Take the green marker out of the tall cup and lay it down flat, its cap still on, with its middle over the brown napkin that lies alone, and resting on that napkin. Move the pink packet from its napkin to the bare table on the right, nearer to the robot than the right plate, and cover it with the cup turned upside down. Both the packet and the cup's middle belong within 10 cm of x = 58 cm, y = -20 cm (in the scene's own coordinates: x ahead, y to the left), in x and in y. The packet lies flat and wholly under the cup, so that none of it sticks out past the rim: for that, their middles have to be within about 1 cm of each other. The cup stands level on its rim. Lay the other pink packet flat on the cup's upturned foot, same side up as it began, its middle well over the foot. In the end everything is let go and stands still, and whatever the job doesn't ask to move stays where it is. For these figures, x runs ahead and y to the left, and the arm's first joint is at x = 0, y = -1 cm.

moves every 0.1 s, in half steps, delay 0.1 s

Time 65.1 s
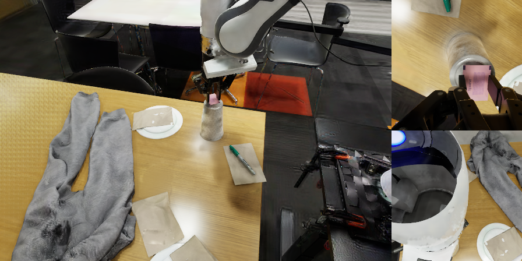C546 R514624401500600501404500473034e598492350

R506510503
R506506503
R506500503
R506498503
R506498503
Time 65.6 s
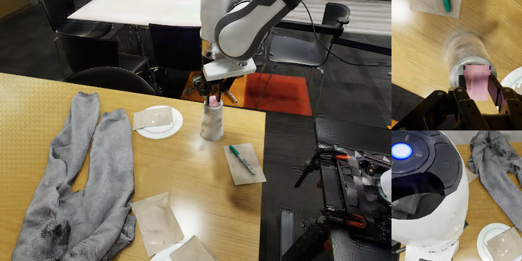C546 R514626401500600501404500473034e598492350

R506498503
R504498501
R504498499
R501498496
R500498494
R500498494
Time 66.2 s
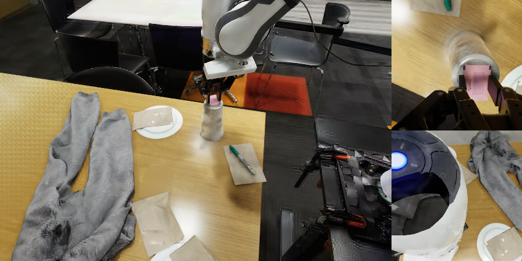C546 R514626402500600500403500475034e598492351

R501498496
R503498497
R504498499
R504498499
R504498499500500500517
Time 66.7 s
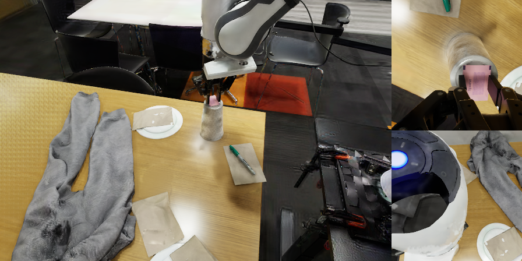C546 R514626401499600500404499473034e598492351

R504498499500500500517
R504498499500502500516
R504498499500502500508
R503480497
R503464497
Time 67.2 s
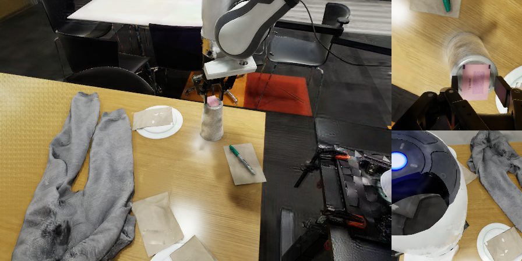C546 R514626402499600500404499473051e599492351

R525444471
R546430444
R550438437
R549452442
R539470454
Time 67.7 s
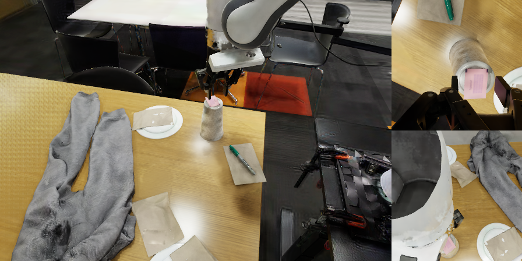C546 R518617397499600499404499472051e604488347

R531482466
R525490471
R518492476
R515492476
R512490476
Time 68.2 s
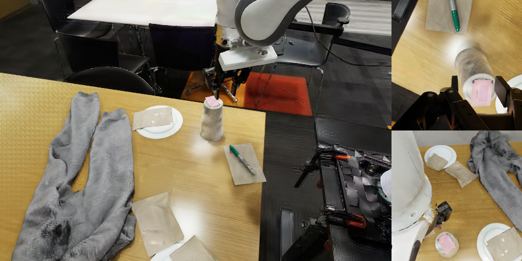C546 R522614392500600499404499472051e609484343

R510490479
R507492484
R504494487
R503496489
R501496490
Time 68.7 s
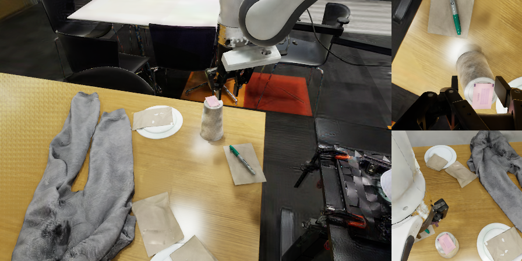C546 R524613391500600499404499472051e611483342

R501496490
R501496493
R501498496
hold
R503500506
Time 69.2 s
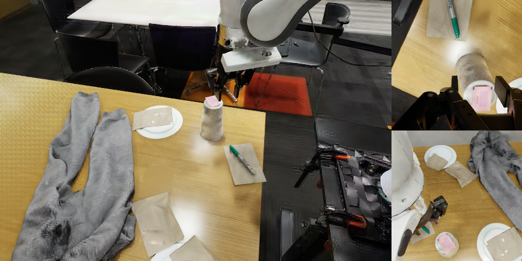C546 R524613389499600499403499474051e612483341

R501502507
R500502506
R499502504
R497502503
R497502503
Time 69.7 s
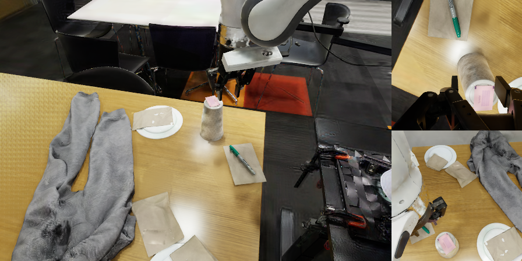C546 R524613389500600499403499475051e612483341

R497502503
R497502503
hold
hold
hold
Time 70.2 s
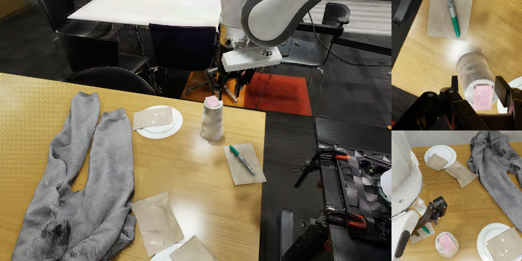C546 R524613389499600500403499475051e612483341

hold
hold
hold
hold
hold
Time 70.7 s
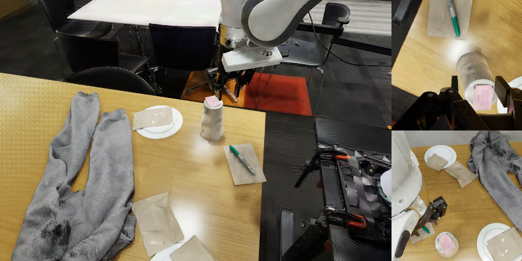C546 R524613389499600500403499474051e612483341

done
